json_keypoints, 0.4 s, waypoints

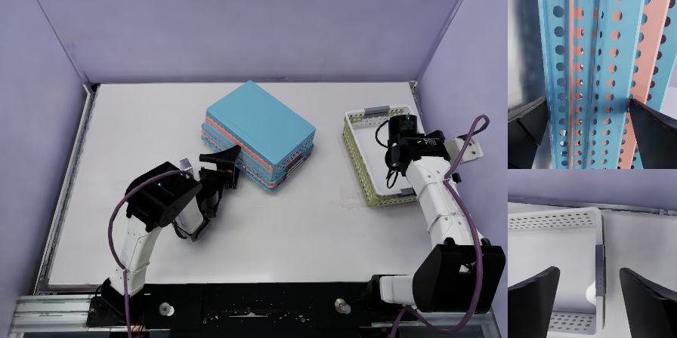R 280 -430 197, 22 -79 -57, -98 -15 -16, 67. L 413 46 65, 97 -22 -6, 6 1 100, 84. Camera -156 8 963, 51 -1 -86, -2 -100 1
{"right": {"points": [253.6, -335.3, 265.6, 322.3, -423.3, 203.5, 236.9, -436.8, 189.9]}, "left": {"points": [295.9, 72.0, 72.3, 416.0, 45.9, 117.4, 409.5, 45.1, 13.2]}}

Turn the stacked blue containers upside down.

{"right": {"points": [253.7, -335.3, 265.7, 322.7, -423.3, 203.7, 236.5, -436.9, 189.9]}, "left": {"points": [268.4, 97.7, 95.5, 391.8, 60.3, 119.0, 372.1, 79.7, 17.5]}}
